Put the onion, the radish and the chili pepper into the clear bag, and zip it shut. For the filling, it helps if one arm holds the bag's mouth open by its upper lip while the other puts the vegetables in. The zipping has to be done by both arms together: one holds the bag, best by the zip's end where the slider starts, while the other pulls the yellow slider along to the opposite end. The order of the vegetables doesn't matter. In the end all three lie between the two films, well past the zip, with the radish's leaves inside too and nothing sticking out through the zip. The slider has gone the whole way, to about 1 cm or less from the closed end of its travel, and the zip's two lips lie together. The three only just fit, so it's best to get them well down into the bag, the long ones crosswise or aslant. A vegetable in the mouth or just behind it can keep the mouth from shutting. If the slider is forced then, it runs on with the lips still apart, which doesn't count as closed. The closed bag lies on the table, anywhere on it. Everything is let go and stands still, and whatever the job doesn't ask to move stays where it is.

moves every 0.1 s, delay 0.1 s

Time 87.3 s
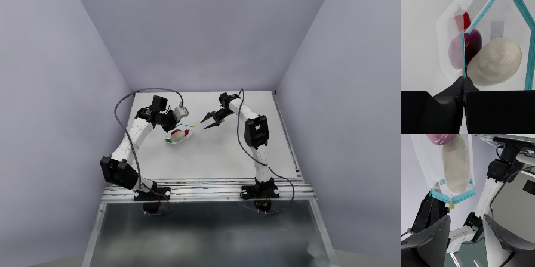C560 R496696377417546468550535421039 L455685372542581540553514416002

R501483516510503506500
R502483515511502506500
R502483515512502506500
R502484514512502505500
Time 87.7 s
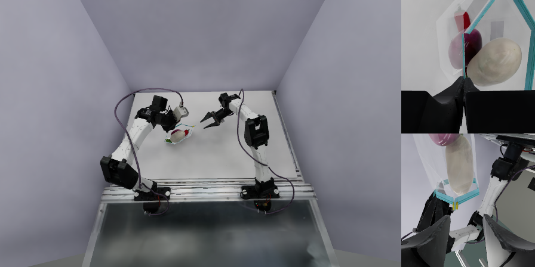C560 R496695378416545469548535419039 L455685372542581540553514416002

R501485511510501504500
R499485506508500503500
R499485503506500503500
R499488500505500502500
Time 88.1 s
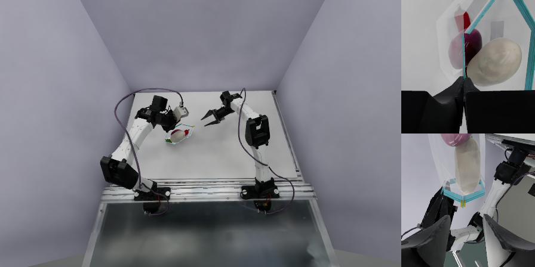C560 R496694382414544474545541421039 L455685372542581540553514416002

R500491499503500501500
R500493498
R501497498
R501502498
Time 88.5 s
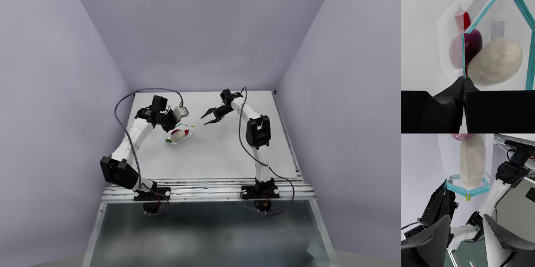C560 R496691382413543476544545423039 L455685372542581540553514417002

R500503498
R500503498
R501503499
R501503499
R501503499
R500503499
R500503499
R500503499
R500502499
R500501500
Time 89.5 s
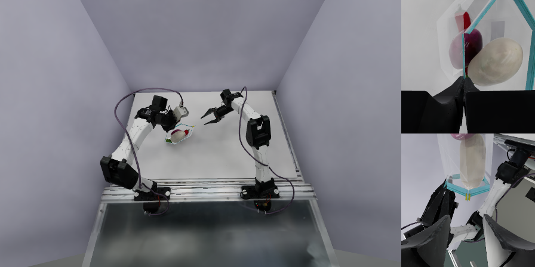C560 R496691382413543475544545422039 L455685372542581540553514417002

hold
hold
R494491495506502495500
R487482489512503491500
R481475482518505487504
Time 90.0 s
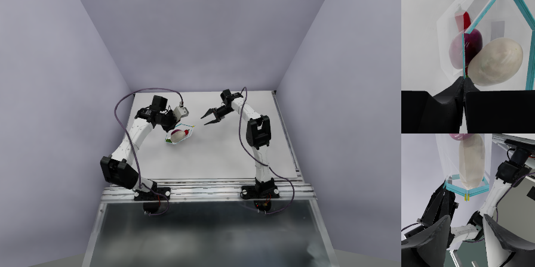C560 R496691381414545476544543421039 L455685372542581540553514417002

R474470481524505485500
R472479482525506484505
R474493489524507483500
R477508493523509482500
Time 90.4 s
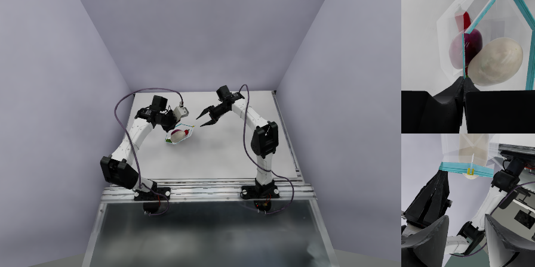C560 R490680372419557487548553430043 L455685372542581540553514417002

R477514495523510481500
R477515495524511482500
R477510497525510484500
R483507503522509488500
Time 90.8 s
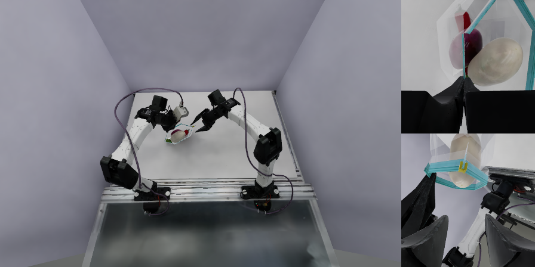C560 R483683364429571501555556438044 L455685372542581540553514417002

R486507508519509490500
R489509510516508492500
R489510509514507493500
R489507506512506495500
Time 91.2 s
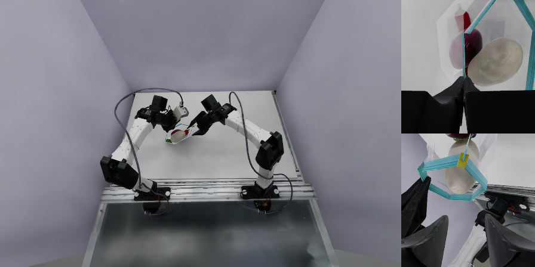C560 R479685361436576513558558443044 L455685372542581540553514417002

R489504506512505496500
R490502506512505497500
R490501506512504497500
R490501506511504497500
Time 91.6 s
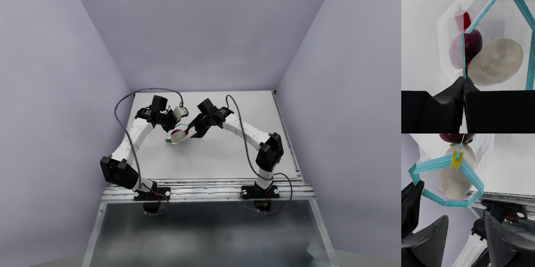C560 R477688360440578518560559445044 L455685372542581540553514417002

R491500507510504498500
R493499509509503499500
R495499510508503500500
R495497510507503500500
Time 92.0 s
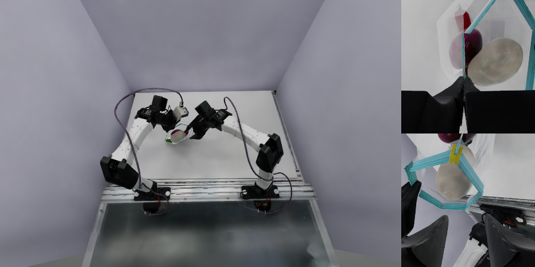C560 R476689359442579522560559447044 L455685372542581540553514417002

R495497509507503500500
R495496509506502500500
R496496507506502500500
R497497505504501501500
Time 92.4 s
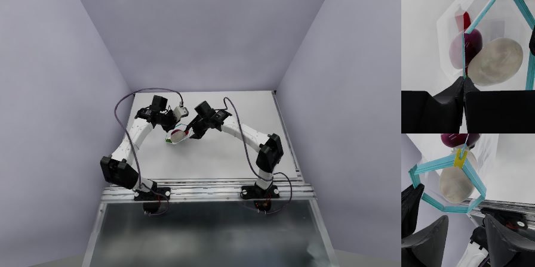C560 R476689360443578525560560447044 L455685372542581540553514417002

R497498504
R499498502
hold
hold
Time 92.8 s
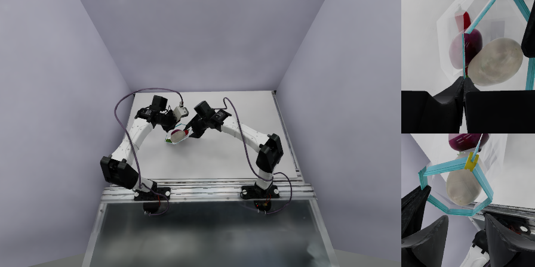C560 R475688361442577528559563449044 L455685372542581540553514417002

hold
R494501501499500499505
R488501503499500499505
R484506505
R481513507
